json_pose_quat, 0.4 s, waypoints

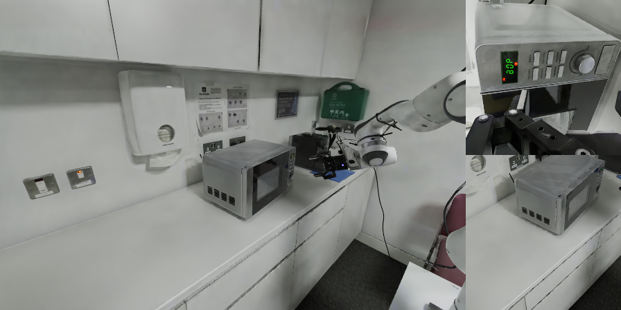R 604 -242 162, 86 38 -33, -30 -14 -94, 88. Camera 136 648 534, 75 -59 -31, -62 -78 -1
{"arm": {"position": [0.604, -0.242, 0.162], "rotation": [0.484, -0.685, 0.441, -0.318], "gripper": 0.088}}

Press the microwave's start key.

{"arm": {"position": [0.578, -0.234, 0.173], "rotation": [0.493, -0.684, 0.436, -0.315]}}
